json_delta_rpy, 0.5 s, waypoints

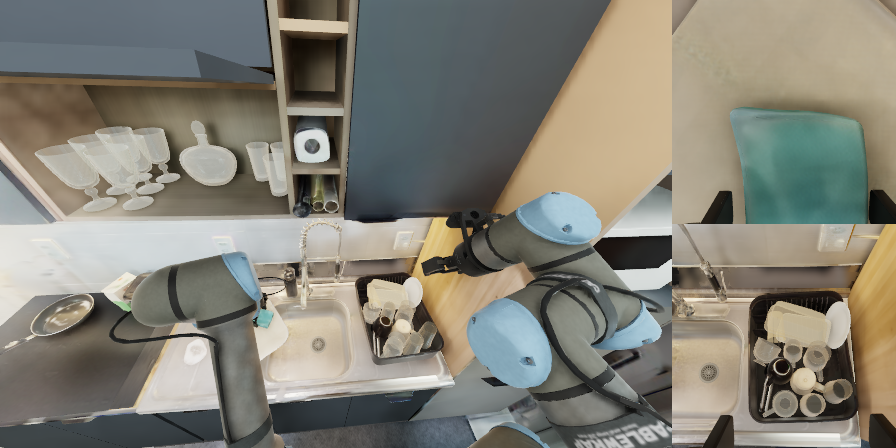R 374 -309 721, 46 1 -89, 2 -100 0, 88. L 603 294 148, -1 0 -100, 96 -27 -1, 88. Camera 27 9 1157, 79 -8 -61, -8 -100 3

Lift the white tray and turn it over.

{"left": {"position": {"x": 0.1, "y": 1.0, "z": -2.0}, "rotation": {"roll": 0.1, "pitch": 0.0, "yaw": 0.0}, "grip": 0.51}}
